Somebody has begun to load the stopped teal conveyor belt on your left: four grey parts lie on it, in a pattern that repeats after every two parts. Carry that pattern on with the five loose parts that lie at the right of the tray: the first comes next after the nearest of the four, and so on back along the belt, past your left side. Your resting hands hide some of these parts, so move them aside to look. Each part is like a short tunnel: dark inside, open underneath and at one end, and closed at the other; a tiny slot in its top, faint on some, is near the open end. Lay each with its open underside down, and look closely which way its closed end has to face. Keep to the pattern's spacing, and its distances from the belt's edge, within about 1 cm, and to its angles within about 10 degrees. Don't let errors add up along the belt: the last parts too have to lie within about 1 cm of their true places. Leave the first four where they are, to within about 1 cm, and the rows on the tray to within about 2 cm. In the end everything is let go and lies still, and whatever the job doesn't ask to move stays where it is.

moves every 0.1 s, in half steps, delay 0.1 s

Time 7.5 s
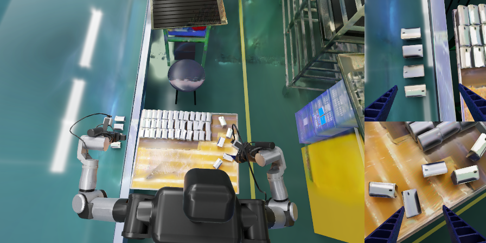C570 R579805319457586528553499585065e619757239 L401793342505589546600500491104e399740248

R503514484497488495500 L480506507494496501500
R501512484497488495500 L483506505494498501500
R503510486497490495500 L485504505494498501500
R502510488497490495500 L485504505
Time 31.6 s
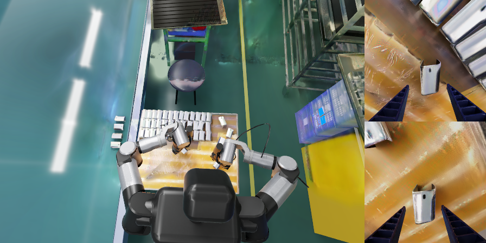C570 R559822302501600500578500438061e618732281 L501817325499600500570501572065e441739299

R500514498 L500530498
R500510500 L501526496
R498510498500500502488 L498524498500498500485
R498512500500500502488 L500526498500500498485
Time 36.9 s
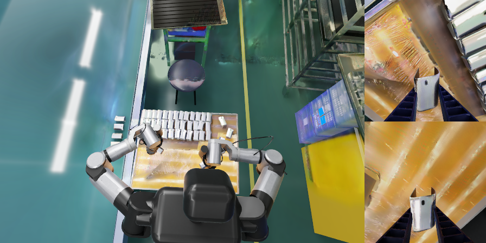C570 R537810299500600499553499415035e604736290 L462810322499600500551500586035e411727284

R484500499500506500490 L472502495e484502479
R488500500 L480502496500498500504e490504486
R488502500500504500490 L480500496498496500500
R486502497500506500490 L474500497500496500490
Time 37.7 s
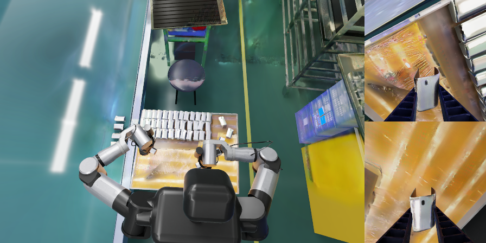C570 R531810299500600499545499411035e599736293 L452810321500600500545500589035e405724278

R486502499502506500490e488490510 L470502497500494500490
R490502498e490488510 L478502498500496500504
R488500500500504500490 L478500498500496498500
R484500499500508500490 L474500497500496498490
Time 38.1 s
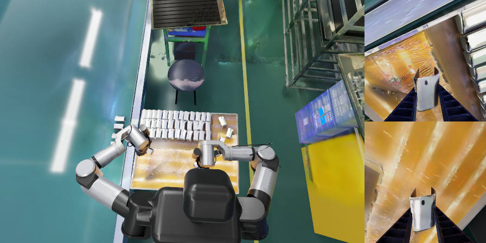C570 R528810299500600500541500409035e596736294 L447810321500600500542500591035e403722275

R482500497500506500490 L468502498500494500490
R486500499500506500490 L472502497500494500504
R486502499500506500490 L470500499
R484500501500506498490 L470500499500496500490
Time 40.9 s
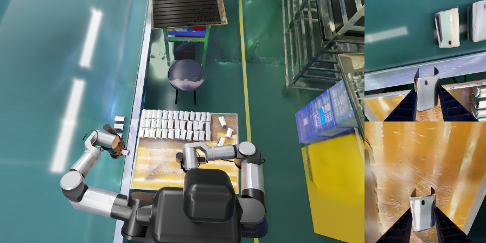C570 R507811296500600499509499400035e576737299 L409810318500600500521500598035e395711261

R484504501500508498490 L468500498502494500490
R490504500 L476500498502496500504
R492506501502504500490 L478504498
R494510501502506500490 L474506499500496500490
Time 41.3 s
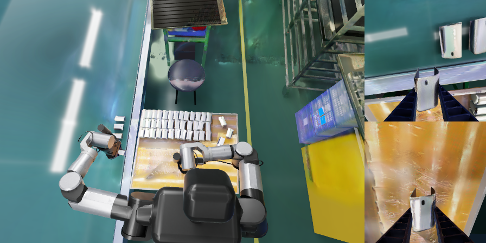C570 R504812296500600499505499400035e573737299 L403811317500600500518500598035e395710260

R490514498500506500490e489498502 L470506499500494500490
R490514498500506500490e489496502 L472508497500494500490
R490512500500506500490 L472508497500494500504
R490512498500506500490 L472508497
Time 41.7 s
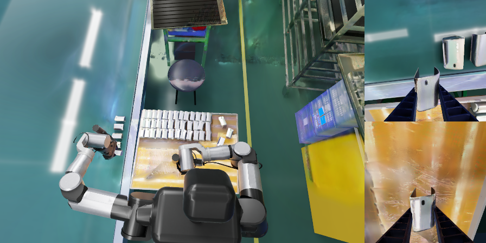C570 R502814296500600500500500400035e572737299 L398812317500600500514500599035e395710260

R490514498500506500490 L470508499500494500490
R494510499 L480506498
R498512500 L486512499500496500504
R498516500 L488522500500494498500
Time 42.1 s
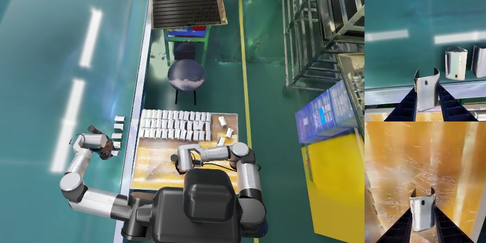C570 R501816296500600500497500400035e570738298 L393813317500600500510500599035e395712260

R498520498 L484526499500494500490
R500520498 L483526495500494500490
R500516498 L489522496500496500504e501524496
R500514500 L492524497e503526496
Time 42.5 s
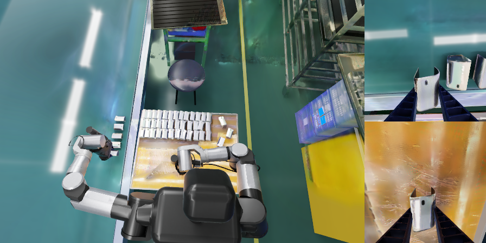C570 R501820296500600500497500400035e570740298 L390817317500600500507500600035e395715260

R500516500 L498526500500498500490
R500518500 L498530500
R498514498 L500524498
R500514498 L500520500
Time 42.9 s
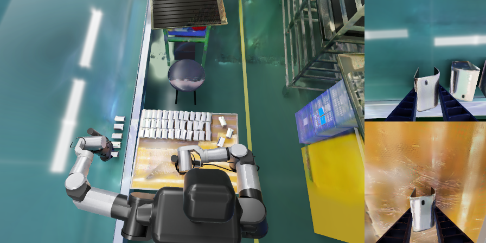C570 R501822296500600500497500400035e570741297 L390823316500600500505500600035e396720261

R500514500 L498522502
R500512500500500500520e495496503 L500518500500502500516
R498508500500500500520e495492503 L500508500500502500516
R500492500500500500513 L500490502502500500511
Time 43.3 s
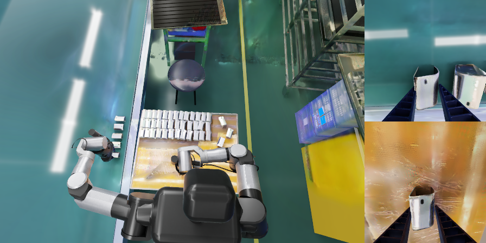C570 R501825296500600500497500400046e569741297 L390826316500600500505500600043e396722261

R500480500 L500478502
R500478502 L498476500
R502478502500498498500 L502476498
R504476501 L505474497
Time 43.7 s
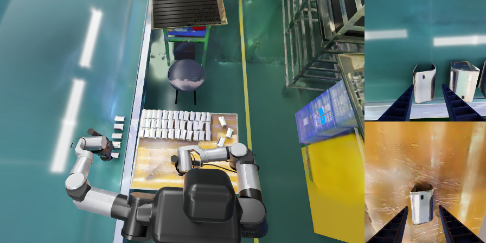C570 R501821296500600499497499400053e569739298 L390822317500600501505499600049e396720260

R502474502500496500500 L504472499
R502476502500496500500 L505472497
R502478502500496498500 L505474497
R509482506501492496500 L513480496500500500506
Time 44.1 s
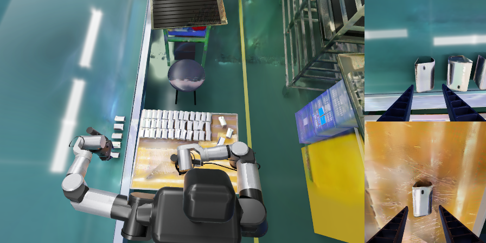C570 R501817296501600499499499400053e570737299 L390816316500600501505499600049e395715259

R515484509501488496500 L521486494498500500506
R519486510501488496500 L525488494
R519486510501488496500 L525486494
R519488508501488496500 L523486496
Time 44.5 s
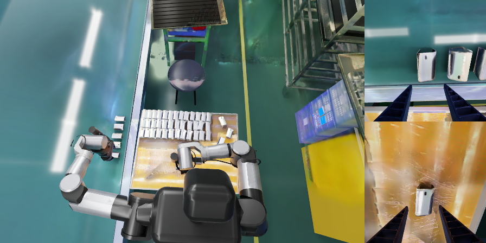C570 R504813297504600499507499400053e570734300 L395813315500600500505500600055e394712259

R521490510501490496506 L523490494
R523494510500490498506 L525494494
R522496512502492498500 L527496495
R523496510500492498500 L529496495
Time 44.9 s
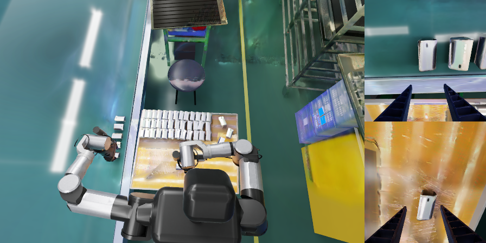C570 R508812299506600500514500401058e573732301 L400811314500600500505500600055e394709258

R523496510501490496500 L530496493
R524496513501492496500 L530496493
R523496510501492496500 L528496493
R517498507 L519498495
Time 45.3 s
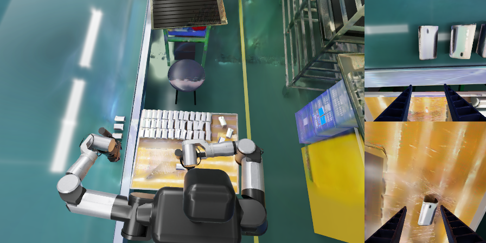C570 R513811301508600501520500402058e576730301 L406810314500600500505500600055e394708258

R517498507500494498500 L519500495502500500505
R523500510500492498500 L525500494502500500505
R524500513500492498500 L530500491e499508496
R523500510500490498500 L528500491e499510496
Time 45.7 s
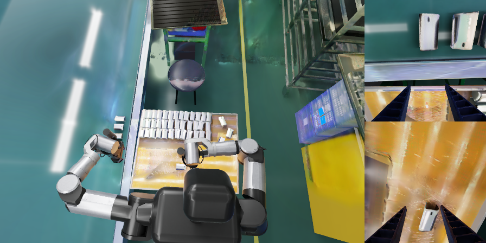C570 R517810303509600502525500403058e578729302 L410810313500600501505499600059e394707257

R523500510501490496500 L532500494
R523500510501492496500 L532500494
R523500510501492496500 L532500494
R519500508500494498500 L523500496
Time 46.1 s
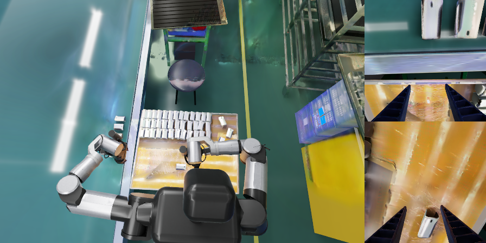C570 R521810305511599503531499405058e581728302 L416810312500600501504499600059e394709257

R519500508502494498505 L523502494
R521500510502492498505 L527502495
R522500512500492498500 L532500494
R522500514500492498500 L532500494
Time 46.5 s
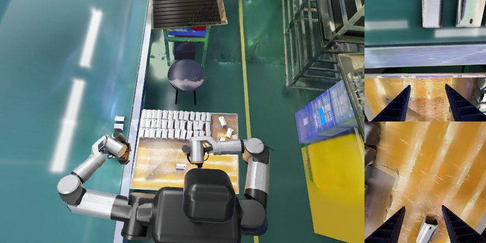C570 R526810308512599505537500407063e584727301 L422810311500600501504499600059e394710258

R522502512501492496500 L532502494
R522502512503492496500 L532502494
R522500514502492498500 L532500494
R516500511500494498500 L523500494
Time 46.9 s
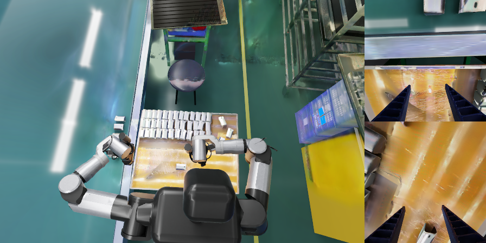C570 R530810310514599506541500409063e586726301 L427810310500600501504499600059e394712259

R515500509500494498500 L523500494498500500505
R518500511500492498500 L527500495498500500505
R524500515502492498500 L534500494
R522502514503492496500 L532502494
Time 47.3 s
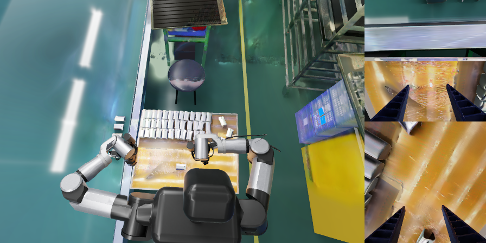C570 R533810312515599507546500411063e589724301 L432810309500600500504500600064e395714260

R522502512501492496500 L530502493
R522500514500492498500 L530500493
R523500516502492498500 L532500494
R515500509502494498500 L523500494
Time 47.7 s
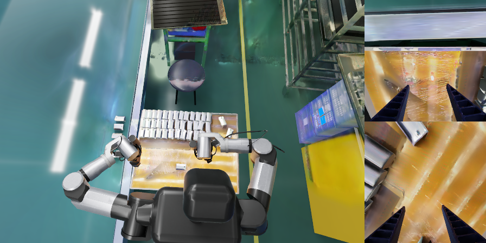C570 R538810315516598509551500414063e591723301 L438810308500600500504500600064e395716261

R515500509502494498500 L523500494
R518500513502492498500 L527500495
R521500516502492498500 L532500494
R519500516500490498500 L532500494
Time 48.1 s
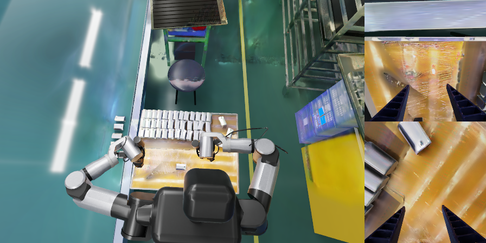C570 R541810317517598511555500417063e594722300 L443810307500600500504500600064e396719263

R521500516501490496500 L532500494
R521502516503492496500e513504494 L532500494
R522502514502492498500e516506493 L530500493
R517502507 L523500496e506522503
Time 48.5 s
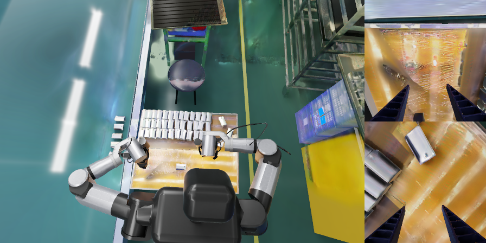C570 R545810320518597514561500421063e596722299 L448810306500600500504500600064e398723265

R514500511502496498500 L523500496e508524503
R516500513502492498500 L527502495
R521500516502490498500 L530500493
R521500516502492498500 L532500494
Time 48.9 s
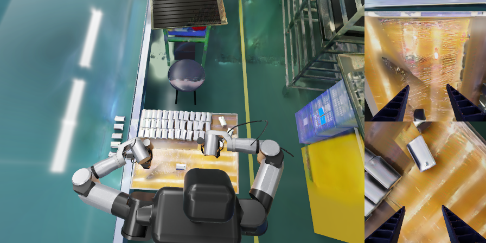C570 R549810323518597516565500424063e599721298 L454810305500600500504500600064e400727267

R520502514502492498500 L532500494
R520502514503492496500 L532500494
R522502514501492496500 L530500493
R516500511500494498500 L523500494
